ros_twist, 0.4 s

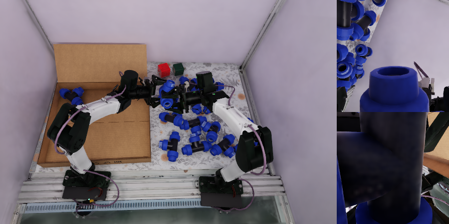R 282 -24 261, -8 96 -28, -38 -29 -88, 54. L 370 -16 220, 33 -91 -26, 43 -10 90, 93. Camera -182 3 989, 50 -5 -87, 3 -100 7

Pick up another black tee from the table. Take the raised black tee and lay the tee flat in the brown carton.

right_twist: {linear: {x: 0.000, y: 0.000, z: 0.000}, angular: {x: 0.00, y: 0.00, z: 0.00}}
right_gripper: {position: 0.040}
left_twist: {linear: {x: 0.002, y: -0.001, z: 0.001}, angular: {x: 0.00, y: 0.00, z: 0.01}}
left_gripper: {position: 0.089}
